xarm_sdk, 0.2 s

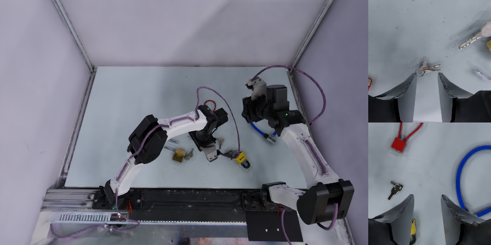R 317 -225 200, 69 32 -65, 43 -91 1, 36. L 280 -22 39, 5 5 -100, -51 86 2, 27. Camera -186 26 966, 51 1 -86, 1 -100 0
right.set_servo_cartesian([317.2, -224.9, 200.5, 178.9, -49.5, 26.0])
right.set_gripper_position(356)
left.set_servo_cartesian([280.5, -21.7, 39.5, 178.9, 3.7, -149.6])
left.set_gripper_position(265)

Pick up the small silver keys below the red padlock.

right.set_servo_cartesian([316.7, -225.1, 199.3, 179.1, -49.2, 25.7])
right.set_gripper_position(353)
left.set_servo_cartesian([281.7, -23.7, 40.4, 179.5, 3.7, -150.1])
left.set_gripper_position(250)
